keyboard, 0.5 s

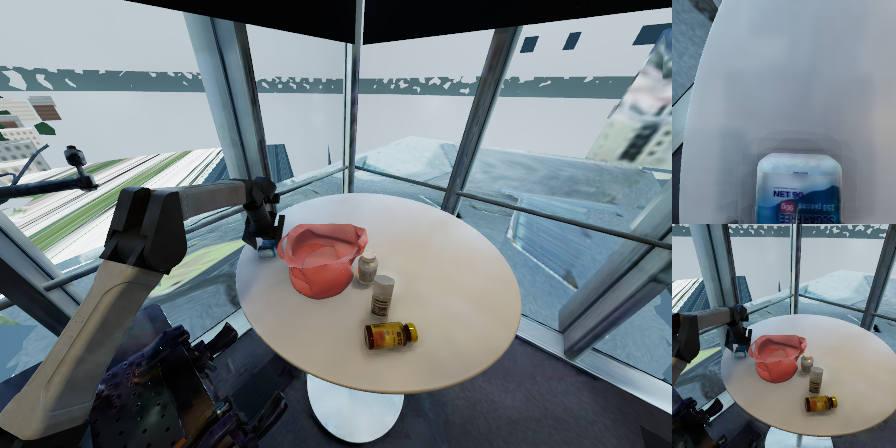R -243 464 582, -4 90 43, 100 4 1, 74. Camera 486, 0 54 84, 100 1 0

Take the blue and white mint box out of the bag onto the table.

> a3 r42 s11 i1 x1
